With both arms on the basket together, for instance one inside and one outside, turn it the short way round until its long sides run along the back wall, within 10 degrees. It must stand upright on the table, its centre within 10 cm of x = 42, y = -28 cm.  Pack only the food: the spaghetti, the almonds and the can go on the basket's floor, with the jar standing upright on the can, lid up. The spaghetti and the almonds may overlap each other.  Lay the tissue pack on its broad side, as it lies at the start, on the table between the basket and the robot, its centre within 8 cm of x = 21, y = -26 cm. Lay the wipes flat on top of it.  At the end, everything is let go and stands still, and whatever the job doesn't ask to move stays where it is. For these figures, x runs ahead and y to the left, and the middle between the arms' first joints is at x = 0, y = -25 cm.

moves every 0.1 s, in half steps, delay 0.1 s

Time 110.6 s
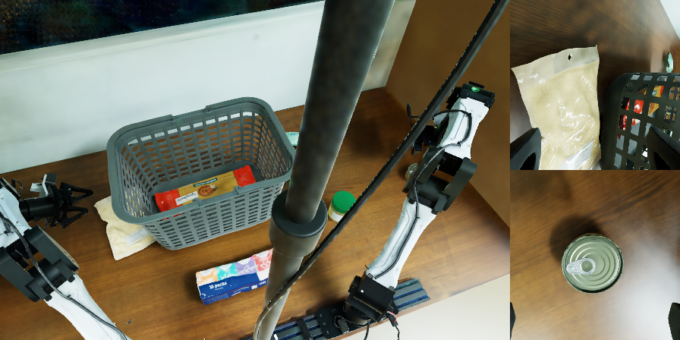C553 R629690406509598516598495480104 L378697371562557554550418529069

hold
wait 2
R502530501498500501500
R502560499493500504500
R501590496487500509500
R498586491485500510500
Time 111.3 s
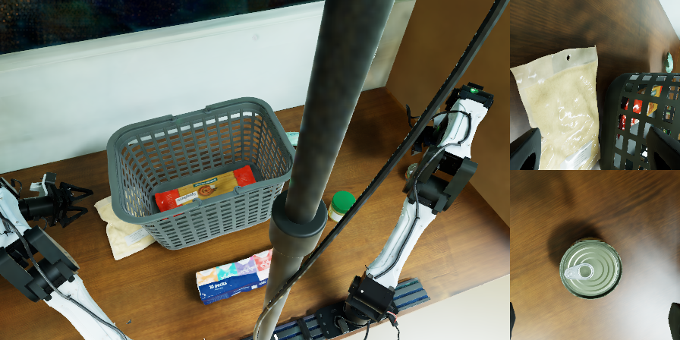C553 R630692407509598517598494480104 L378697371562557554550418529069

R500602492482500512500
R501622490480500513500
R501638488477500514500
R498632485477500516500
R498614485480500513500
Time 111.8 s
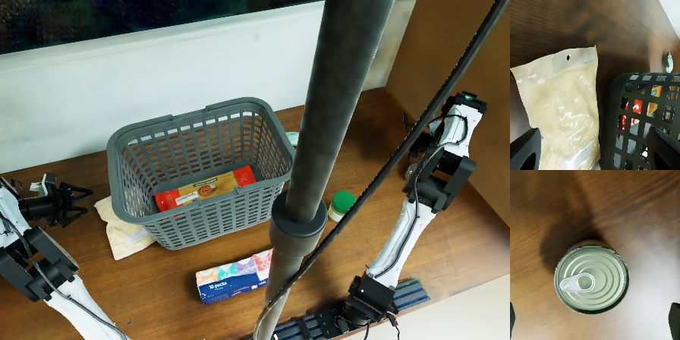C553 R630702407506599512598496480104 L378697371562557554550418529069

R499598487482500512500
R499588487485500510500
R499584489487500509500
R501578490487500509500
R499576489487498509500
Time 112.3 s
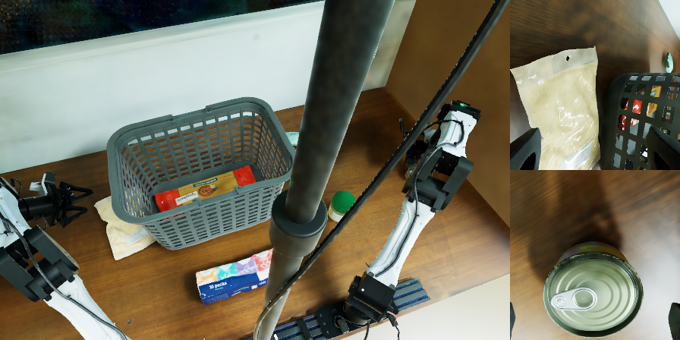C553 R630709407504600509598498480104 L378697371562557554550418528069

R498580487487498509500
R499576487487500509500
R499570487488500507500
R498568487487500509500
R497564489490500507500
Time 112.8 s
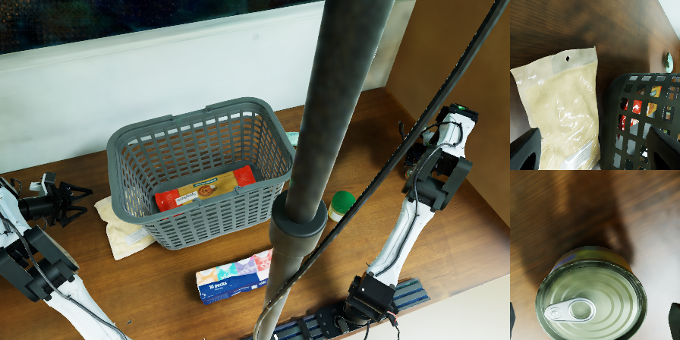C553 R630712407503600507598499481104 L378697371562557554550418528069

R497558489490500507500
R497554489490500507500
R499554489490500505500
R499554489490500505500
R497548489490500505500
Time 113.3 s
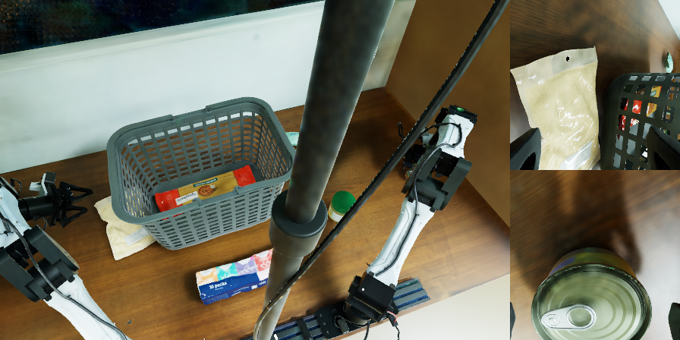C553 R630716406501600505598500481104 L378697371562557554550418528069

R498532493495500505500
R499514496
hold
hold
hold
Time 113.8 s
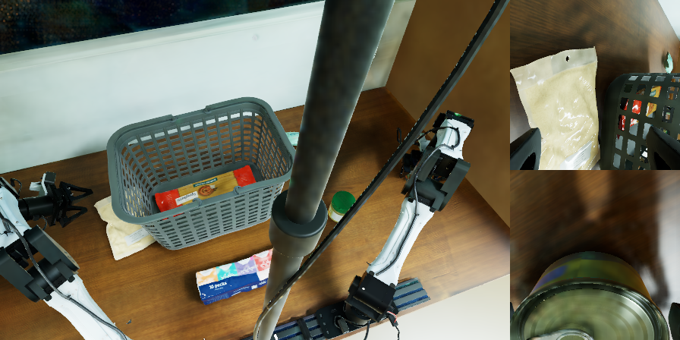C553 R630720405500600502598501481104 L378697371562557554550418528069

hold
R498500499500500500494
R498500499500500500494
R500498500500500500488
R500496500500500500488
R500496500500500500488
R499496502501500498488
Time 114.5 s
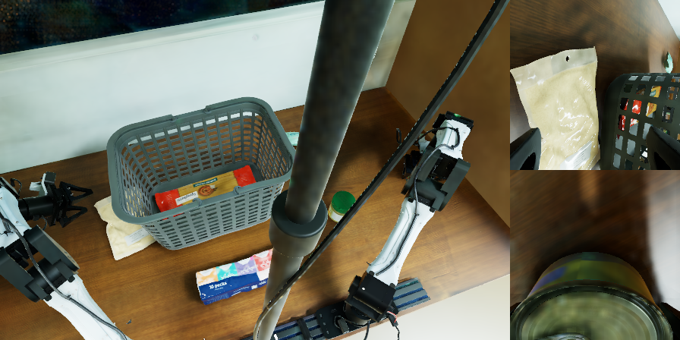C553 R630720405499600502598501481085 L378697371562557554550418528069

R499496502501500498488
R499496502500500500488
R499496502500500500488
R499496502500500500494
R501496504502500499494
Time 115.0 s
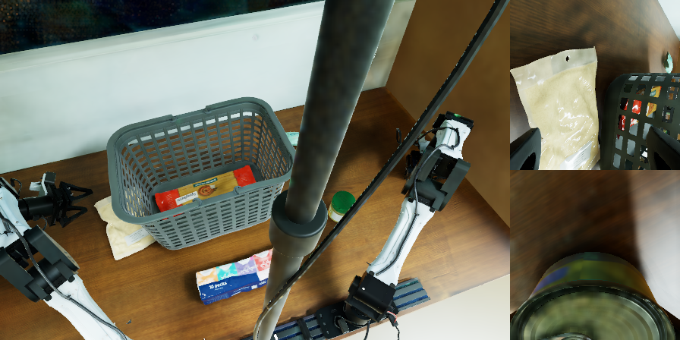C553 R630720405499600502598501481075 L378697371562557554550418528069

R501496504502500499494
R499496502500500500504
R499496502
R501496502
R501496502
R501496502
R501496502
R501496502
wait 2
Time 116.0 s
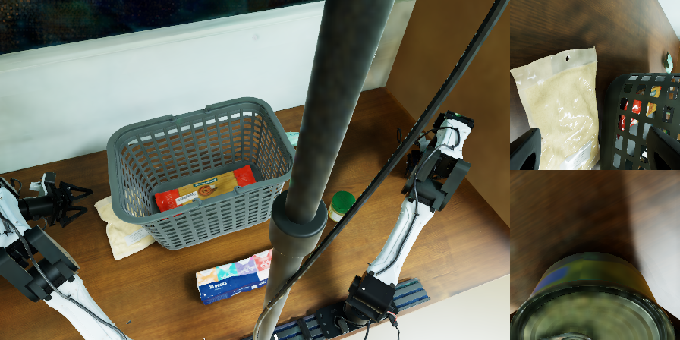C553 R631720406500600503598501481075 L378697371562557554550418528069

hold
R490462499504500501500
R481424501506500500500
R459386507523498494500
R440352520539496486500
R441370518534496491500
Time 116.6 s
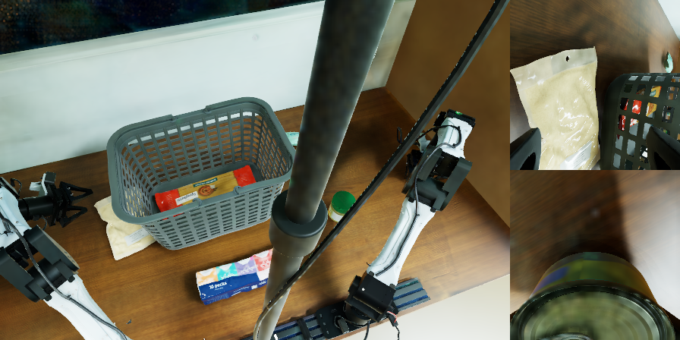C553 R627711404502600507598500481075 L378697371562557554550418528069

R429400502523496498500
R425450485511498505500
R416470466504498509500
R431466478506500508500
R432448483511500505500
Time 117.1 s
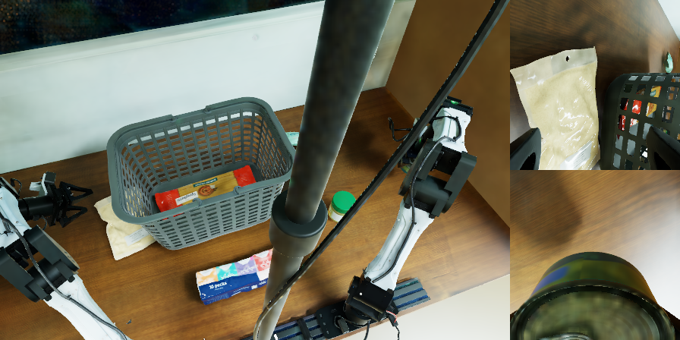C553 R615698401502599514599500486075 L378697371562557554550418528069

R429442478513500506500
R417442470511498505500
R431452480509498505500
R416444474510496507500
R397436460507496510500
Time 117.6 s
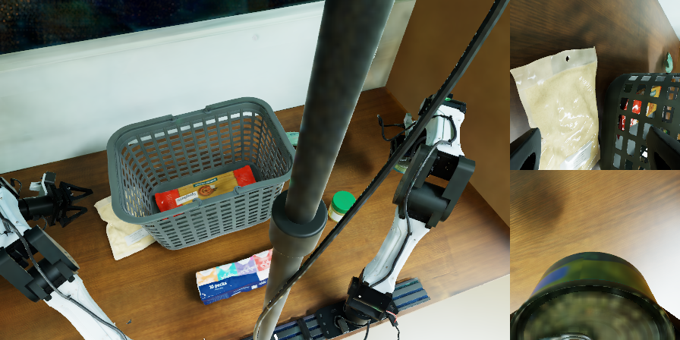C553 R603689397500598519599502488075 L378697371562557554550418528069

R377420450509494511500
R371406457514492510500
R374402460516494511500
R380408462513494512500
R382410468513494512500
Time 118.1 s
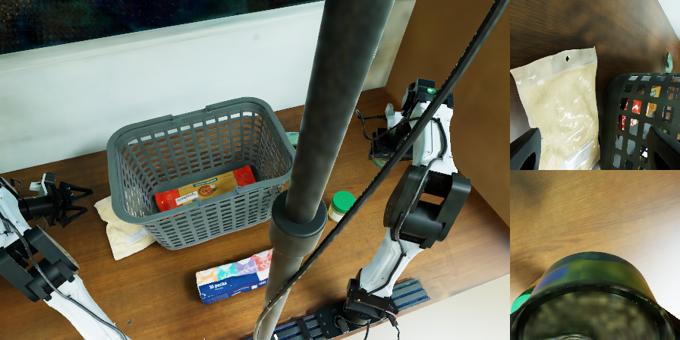C553 R580671388495597524600506497075 L378697371562557554550418528069

R384404475518494511500
R384392483524496511500
R385386482526496510500
R383390481526498510500
R383396481526498510500
